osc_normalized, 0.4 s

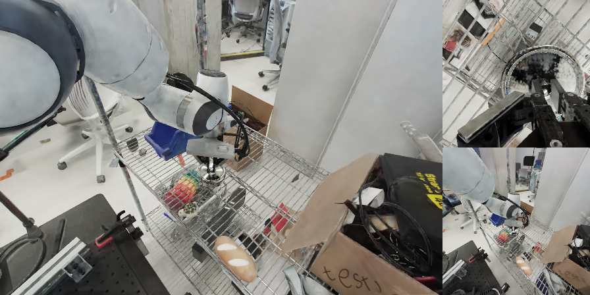R 655 150 60, -2 0 -100, -69 72 1, 17. Camera 318 -260 636, 51 54 -67, 75 -66 3

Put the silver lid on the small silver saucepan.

[-0.002, -0.003, -0.044, 0.000, 0.000, 0.000, 1.00]
